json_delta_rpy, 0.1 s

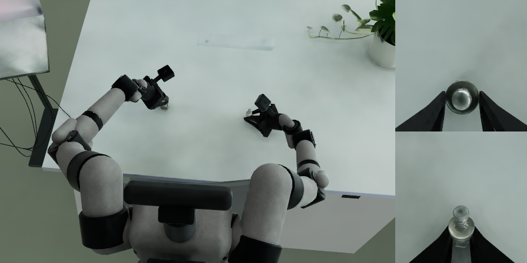R 555 -174 12, 39 79 -46, 90 -44 0, 17. L 581 127 63, 33 -44 -83, -81 -59 0, 36. Camera -279 -49 1297, 51 3 -86, 6 -100 0

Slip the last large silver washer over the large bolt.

{"right": {"grip": 0.00}, "left": {"position": {"x": -0.4, "y": -0.4, "z": -6.6}, "grip": 0.29}}
